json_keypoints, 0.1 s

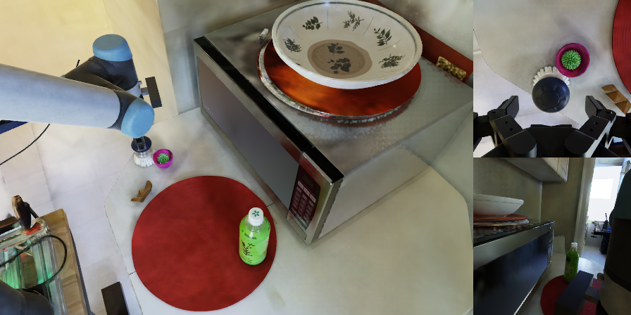R 392 348 104, 0 0 -100, -19 -98 0, 84. Camera 321 -359 850, 29 54 -79, 88 -47 0
{"arm": {"points": [392.3, 348.6, 224.1, 401.6, 399.4, 103.9, 382.0, 296.8, 104.3]}}

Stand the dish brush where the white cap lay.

{"arm": {"points": [392.1, 350.4, 194.7, 401.0, 401.4, 74.5, 381.4, 298.6, 75.0]}}
